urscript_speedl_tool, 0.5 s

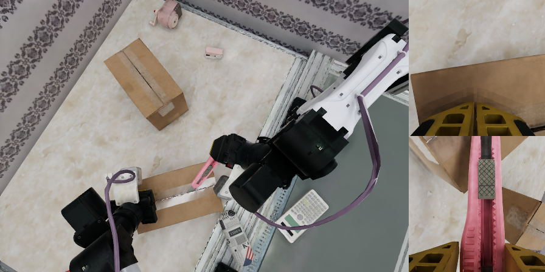R 32 529 71, -53 82 20, -79 -57 24, 34. L -164 591 -28, 10 90 42, 98 -17 13, 0. Camera 767, -2 98 21, 100 2 0

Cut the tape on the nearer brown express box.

speedl(in_tool([0.007, 0.012, -0.024, 0.00, -0.01, 0.00]), a=5) # right
rq_move(255) # right
speedl(in_tool([0.001, 0.001, -0.001, 0.00, 0.00, 0.00]), a=5) # left
rq_move(255) # left
